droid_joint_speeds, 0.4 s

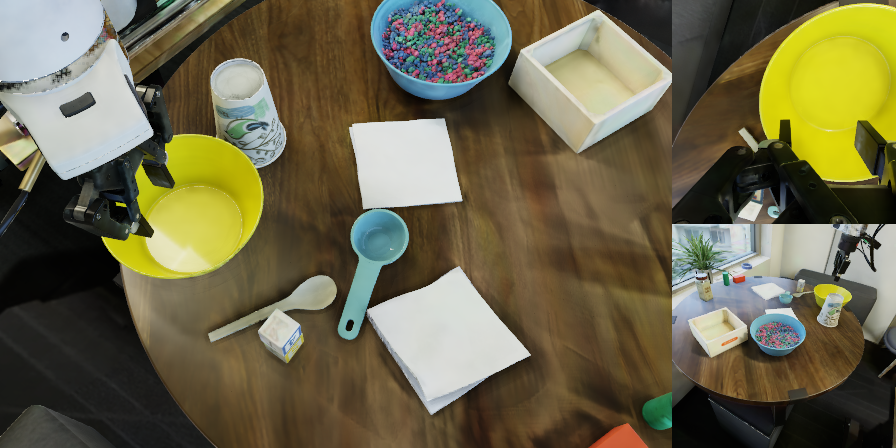R joints -8 9 -17 -104 6 116 -57, 568 -245 126, 6 2 -100, -48 88 -1, 51. Camera 881 -328 615, -30 33 -89, 74 67 0

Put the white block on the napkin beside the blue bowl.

[0.00, 0.33, 0.02, 0.46, 0.11, -0.10, 0.27, 0.41]
